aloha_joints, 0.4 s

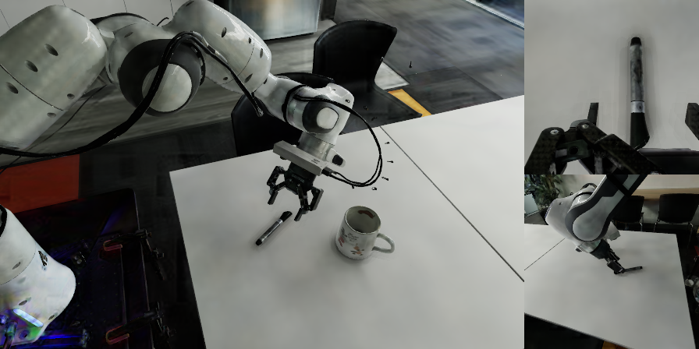R joints 15 61 -4 -72 -8 97 -16, 562 70 44, -54 -32 -78, -51 86 -1, 83. Camera 308 -440 766, 25 65 -72, 94 -34 1
[0.259, 1.070, -0.065, -1.260, -0.143, 1.700, -0.279, 0.95]

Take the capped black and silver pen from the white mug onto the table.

[0.271, 0.997, -0.066, -1.192, -0.139, 1.542, -0.296, 1.00]
